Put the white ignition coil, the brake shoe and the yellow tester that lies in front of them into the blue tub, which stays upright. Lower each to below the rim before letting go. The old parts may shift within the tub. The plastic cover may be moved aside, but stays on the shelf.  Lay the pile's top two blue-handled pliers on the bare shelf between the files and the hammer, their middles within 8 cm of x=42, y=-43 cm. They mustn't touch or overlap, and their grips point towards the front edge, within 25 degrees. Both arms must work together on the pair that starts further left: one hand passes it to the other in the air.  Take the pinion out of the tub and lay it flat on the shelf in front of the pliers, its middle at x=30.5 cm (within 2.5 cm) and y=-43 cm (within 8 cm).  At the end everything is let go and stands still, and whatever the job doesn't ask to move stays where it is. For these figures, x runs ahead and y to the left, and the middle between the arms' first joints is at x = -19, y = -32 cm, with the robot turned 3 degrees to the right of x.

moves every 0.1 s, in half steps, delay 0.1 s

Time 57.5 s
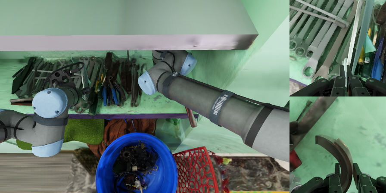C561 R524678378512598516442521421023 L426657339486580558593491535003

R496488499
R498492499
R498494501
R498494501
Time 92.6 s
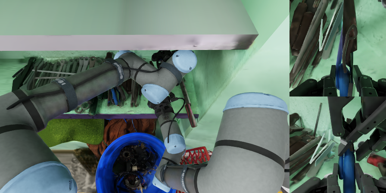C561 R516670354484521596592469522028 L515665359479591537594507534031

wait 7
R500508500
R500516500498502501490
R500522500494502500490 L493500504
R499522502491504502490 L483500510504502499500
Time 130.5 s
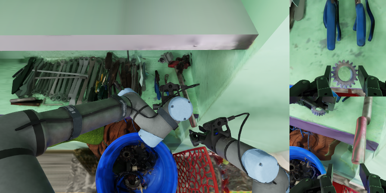C561 R556675301475579556593504536045 L525684335497588547600500507044

L500522508
L501510504500500500516
L501504502500500500516
L502500501500500500516
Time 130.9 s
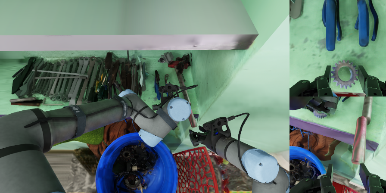C561 R556675301475579556593504536045 L525687336497588547600500507049

L502500501500500500506
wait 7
L499492498
L499482496
L500472492
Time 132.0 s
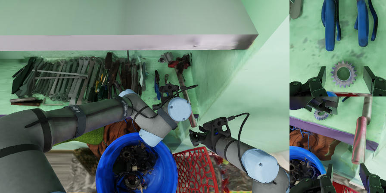C561 R556675301475579556593504536045 L526687336496588547600500507060

L501468490
L501466490
L499468489
L499468487
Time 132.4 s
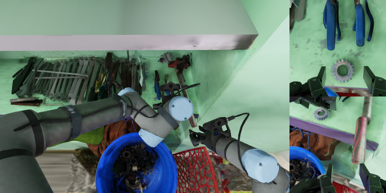C561 R556675301475579556593504536045 L526682335496588547600500507060

L500470485
L500470485
L498470485
L498470485
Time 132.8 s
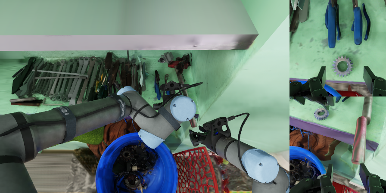C561 R556675301475579556593504536045 L526677332496588547600500507060

L500470485
L499474487
L499476489
L500484494
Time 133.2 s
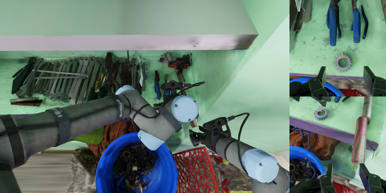C561 R556675301475579556593504536045 L526672330496588547600500507060

L499492498
hold
hold
hold
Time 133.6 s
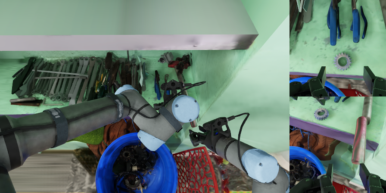C561 R556675301475579556593504536045 L526671329496588547600500507060

hold
hold
hold
hold
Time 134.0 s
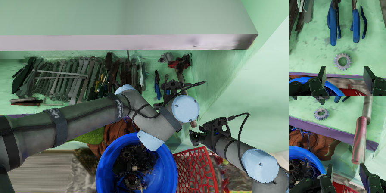C561 R556675301475579556593504536045 L526671329497588547600500507060

hold
hold
hold
hold
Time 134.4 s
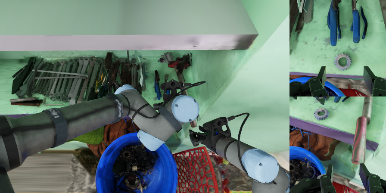C561 R556675301475579556593504536045 L526671329497588547600500507060

hold
hold
hold
hold
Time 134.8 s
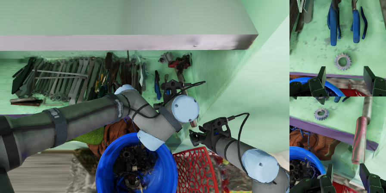C561 R556675301475579556593504536045 L526671329497588547600500507060

done
